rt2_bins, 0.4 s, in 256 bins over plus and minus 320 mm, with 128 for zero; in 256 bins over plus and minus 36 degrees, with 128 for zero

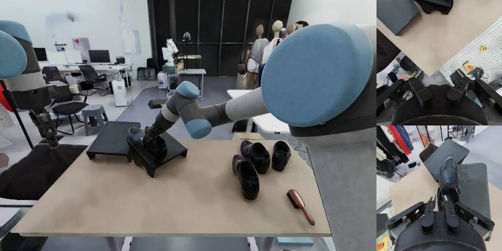R 554 164 194, 25 57 -78, 77 -60 -20, 22. L 331 410 311, -1 0 -100, -67 -75 1, 85. Camera -120 2 583, 90 0 -45, 0 -100 0

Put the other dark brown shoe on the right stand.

0 128 128 129 128 128 128 188 128 128 128 128 128 128 0
